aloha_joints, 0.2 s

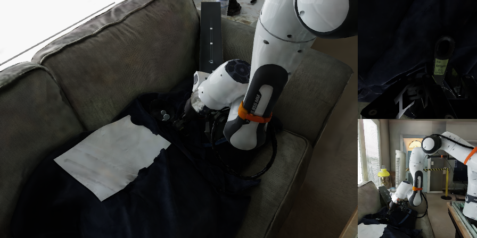R joints -9 54 -4 -116 -38 203 24, 638 -46 110, 48 8 -87, -8 100 5, 29. Camera 213 398 818, 46 -48 -74, -72 -69 0
[-0.161, 0.951, -0.075, -2.023, -0.658, 3.540, 0.423, 0.32]

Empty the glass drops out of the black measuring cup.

[-0.181, 0.970, -0.055, -2.005, -0.651, 3.538, 0.397, 0.33]
